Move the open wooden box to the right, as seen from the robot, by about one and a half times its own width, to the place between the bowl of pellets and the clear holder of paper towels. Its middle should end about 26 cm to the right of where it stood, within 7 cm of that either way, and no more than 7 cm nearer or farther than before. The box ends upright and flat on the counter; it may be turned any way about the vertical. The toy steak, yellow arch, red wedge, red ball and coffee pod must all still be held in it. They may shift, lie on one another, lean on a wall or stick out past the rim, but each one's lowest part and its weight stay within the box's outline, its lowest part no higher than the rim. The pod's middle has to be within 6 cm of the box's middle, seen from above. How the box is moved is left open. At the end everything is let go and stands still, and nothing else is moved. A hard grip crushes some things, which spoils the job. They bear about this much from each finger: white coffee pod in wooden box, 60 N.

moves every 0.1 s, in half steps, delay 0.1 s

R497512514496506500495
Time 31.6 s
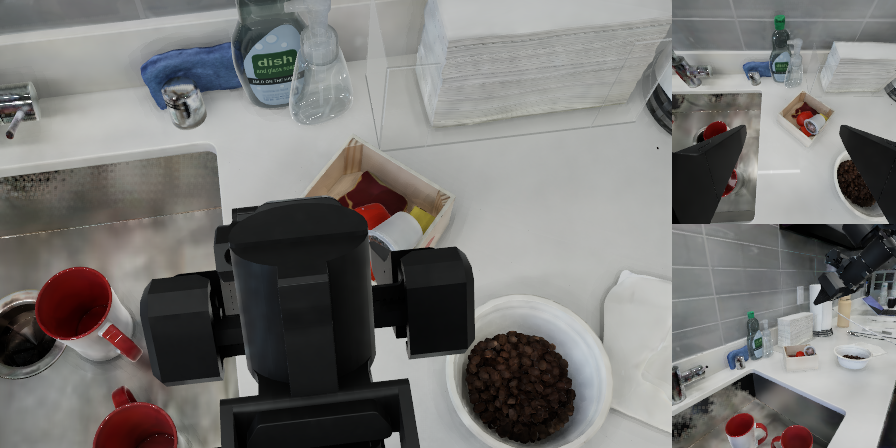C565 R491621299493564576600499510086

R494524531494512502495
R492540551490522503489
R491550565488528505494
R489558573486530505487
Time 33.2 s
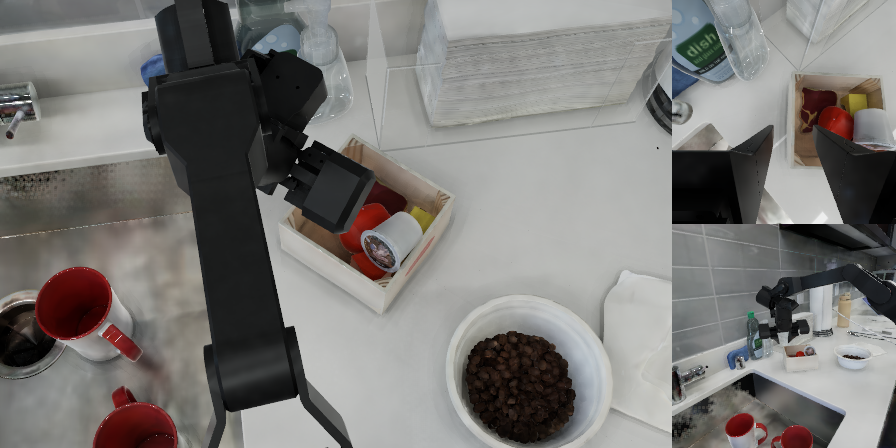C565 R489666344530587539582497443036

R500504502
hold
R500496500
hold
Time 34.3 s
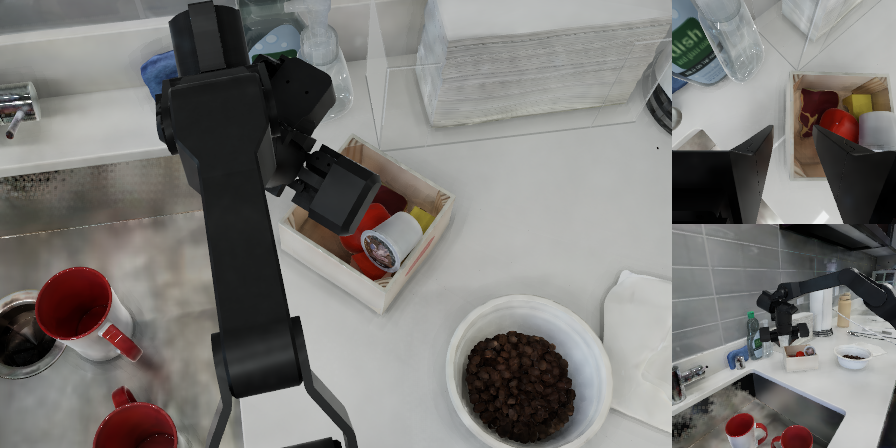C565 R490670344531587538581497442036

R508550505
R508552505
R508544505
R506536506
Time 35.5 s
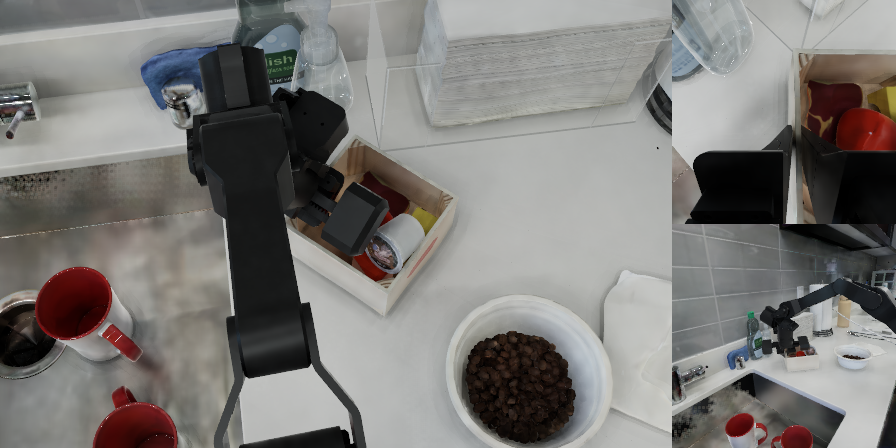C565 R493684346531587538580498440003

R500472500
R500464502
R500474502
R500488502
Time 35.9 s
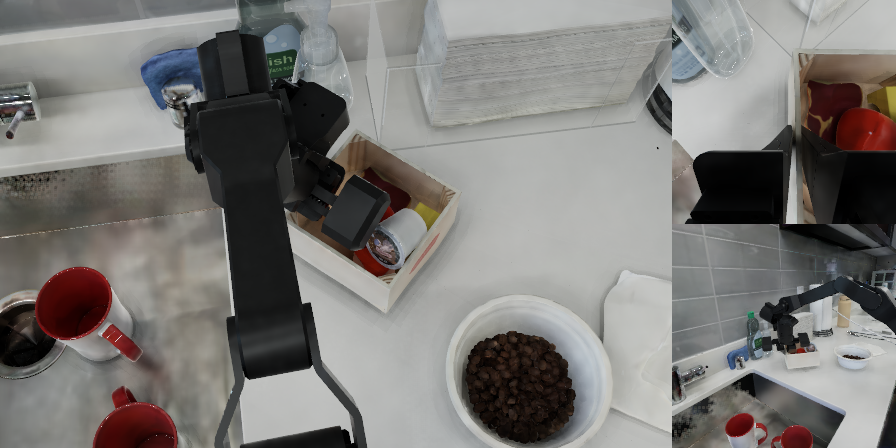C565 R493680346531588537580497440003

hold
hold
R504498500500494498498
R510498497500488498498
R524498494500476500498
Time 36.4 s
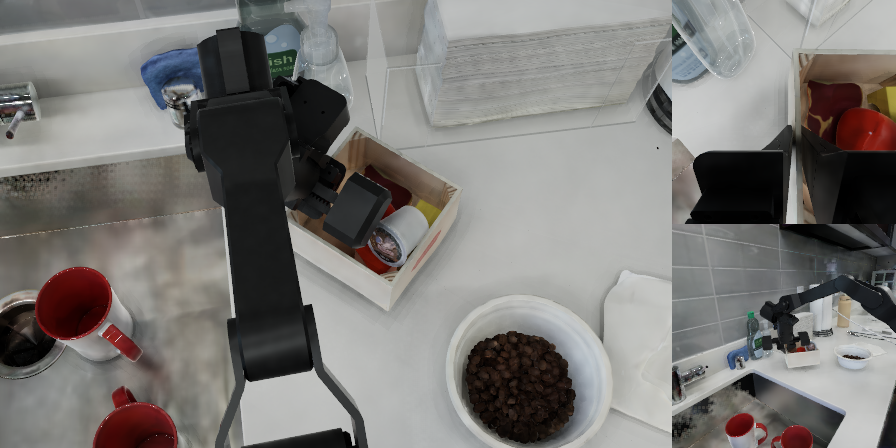C565 R493679346530588538582497442003

R534496494502468500498
R550496492502458500498
R555496490502454500498
R567498489500450500498
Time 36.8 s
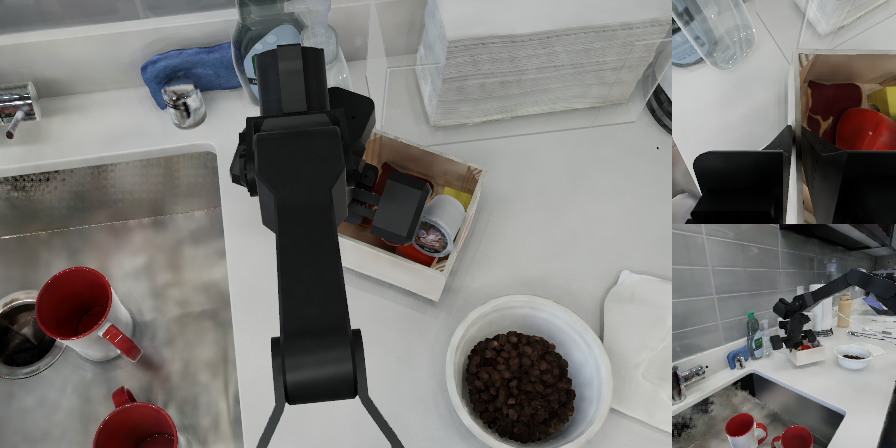C565 R501679344519588544593498464003

R575496488502450500498
R586496492502454500498
R590496493502456500498
R592496501500466500498
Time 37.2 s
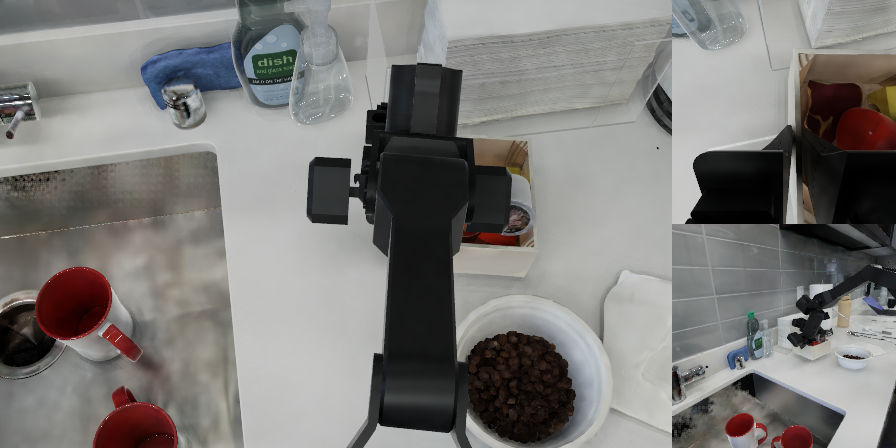C565 R516679341502588548600501496003

R593496505500474500498
R589496511502486500498
R587496514
R581496516
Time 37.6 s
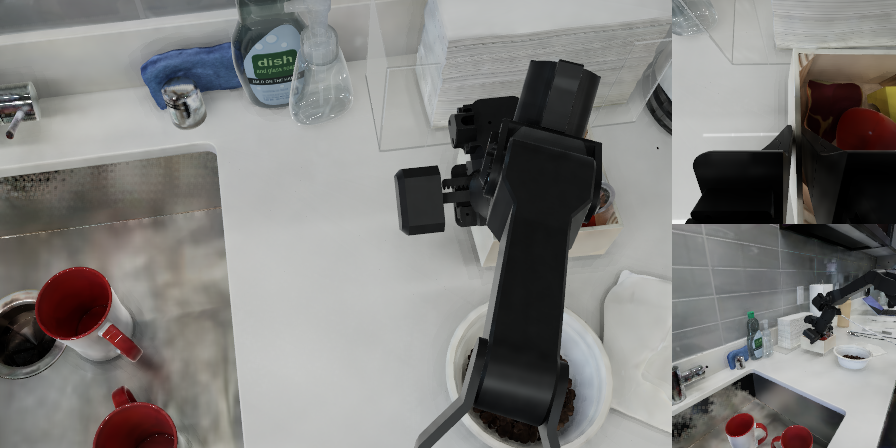C565 R535679342493588547599502511003

R573498515
R559506514
R553512512
R537518509
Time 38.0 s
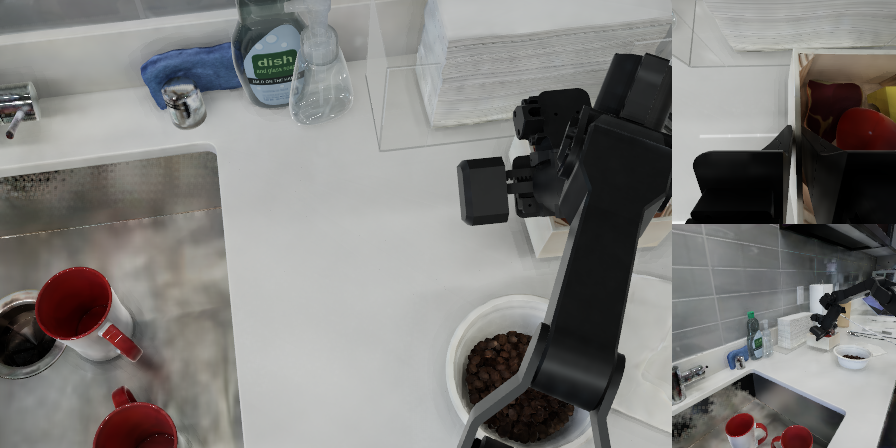C565 R549681345493588548599502511003

R523520506
R510518503
R502512502
R500508500
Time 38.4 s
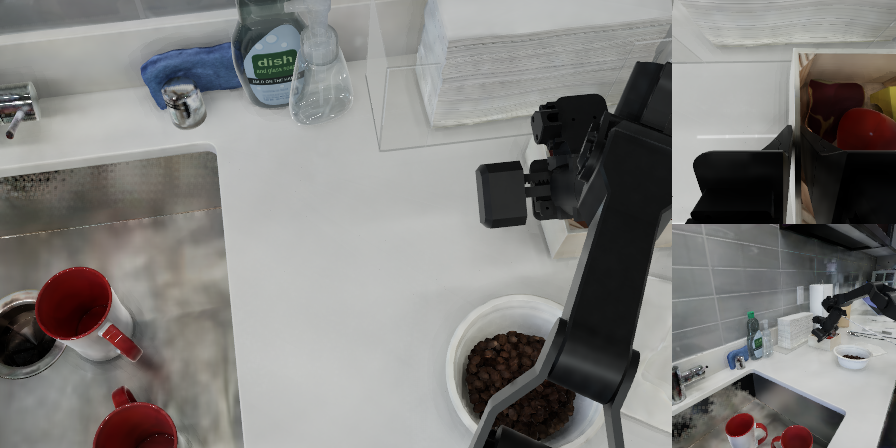C565 R553684346493587548599502511003

R500506500
R500504500
R500504498
hold
R500506498
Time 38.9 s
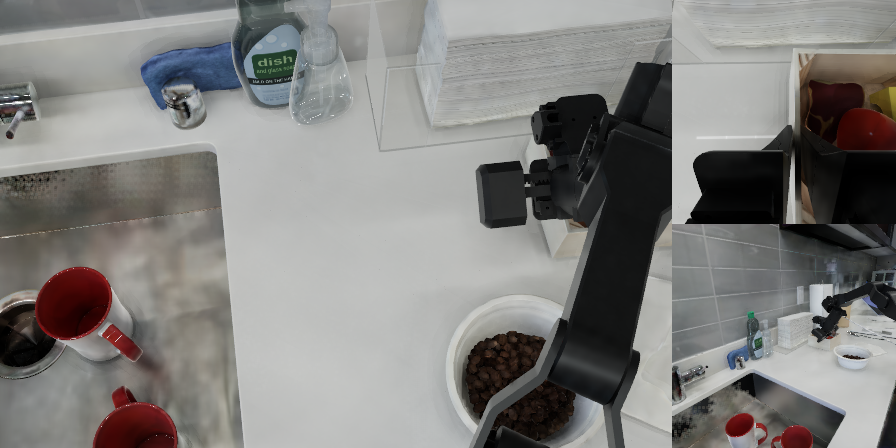C565 R553684346493587549599502511003

R498504500
hold
hold
R500504500
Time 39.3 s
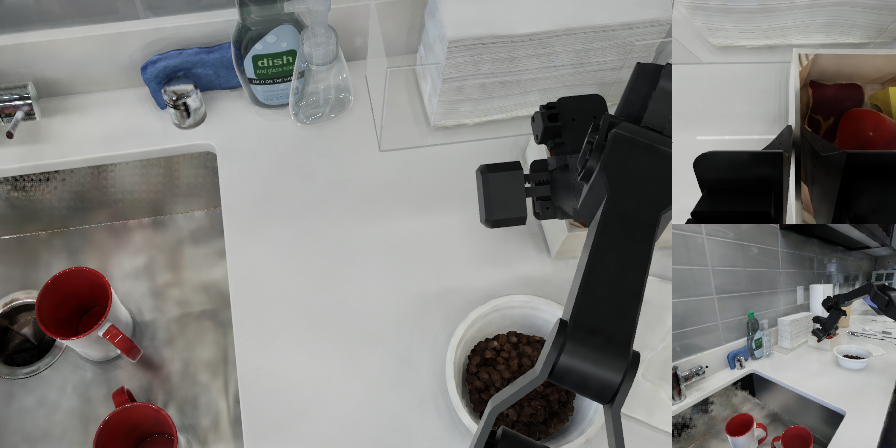C565 R553684346493587549599502511003

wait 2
R500502500500500500528
R500502500500500500528
R500502500498500500522
R502492502
R500492502
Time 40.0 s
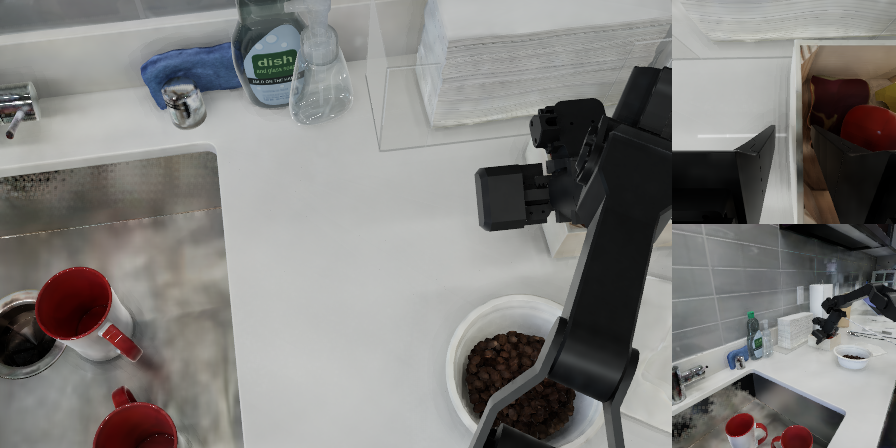C565 R553685346493588547599502511031

hold
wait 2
R502482496
R500468494
R503442486
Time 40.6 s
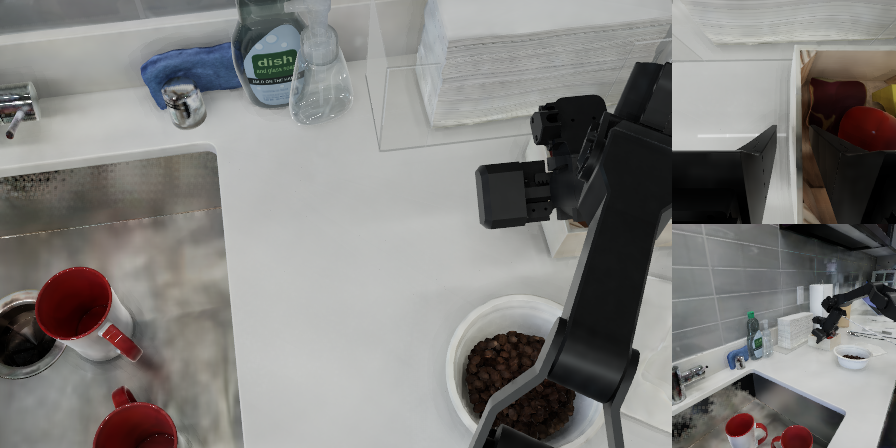C565 R552683345493588547599502511029

R503426480
R504422468500500502531
R505422462502500500531
R505442464500500500540
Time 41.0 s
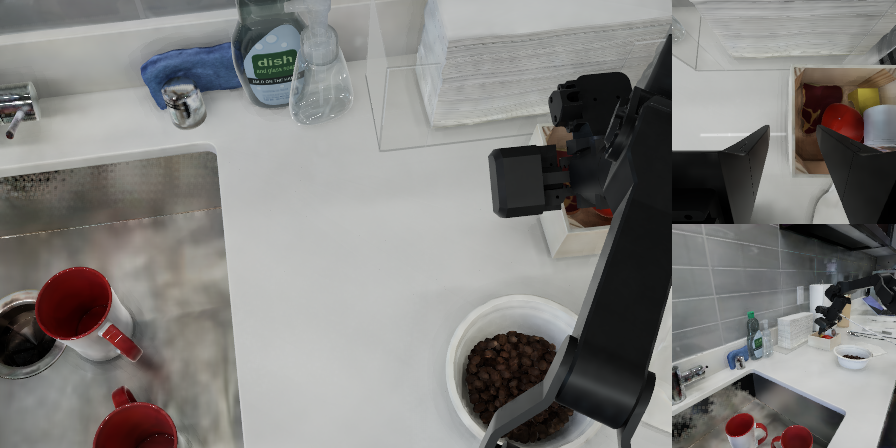C565 R553669341493588548599502511053

R506458467500500500524
R501482482500500502515
R500496494
hold
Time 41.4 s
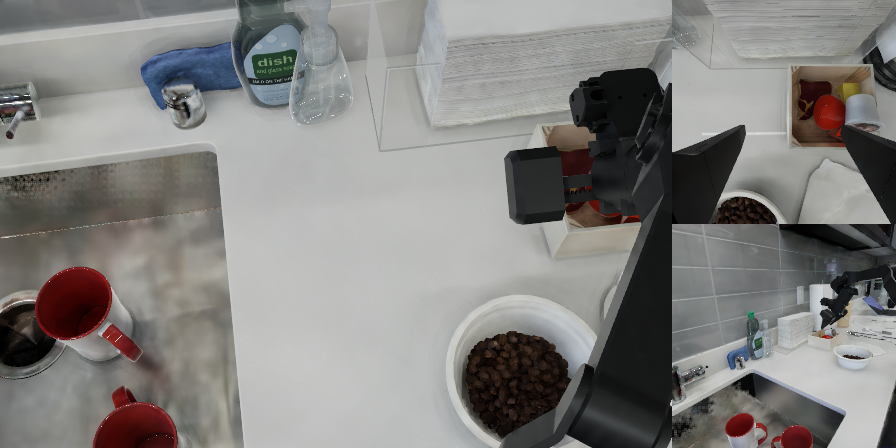C565 R554661336493587548599502511087

hold
hold
hold
hold
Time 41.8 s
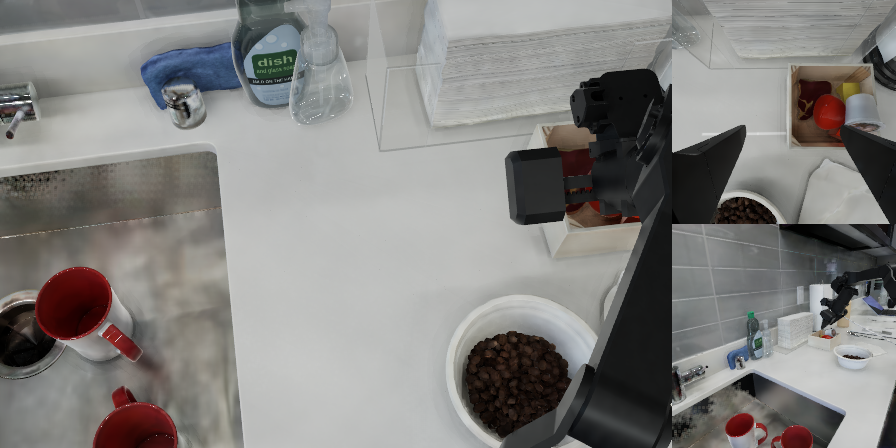C565 R554661336493587548599502511086

hold
hold
hold
hold
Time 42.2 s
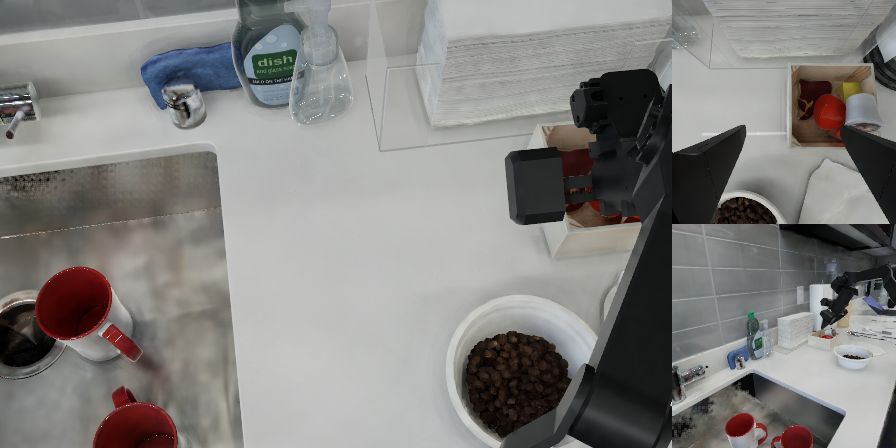C565 R554661336492587548599502511086

hold
hold
hold
hold
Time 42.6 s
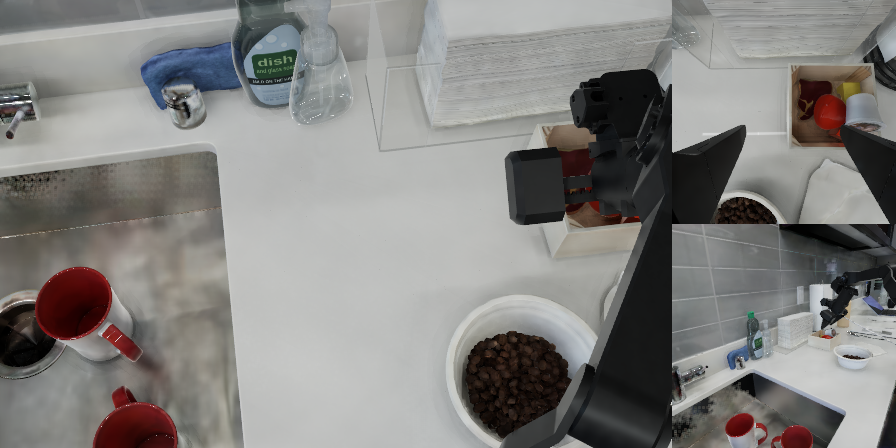C565 R554662336492587548599502511086

done
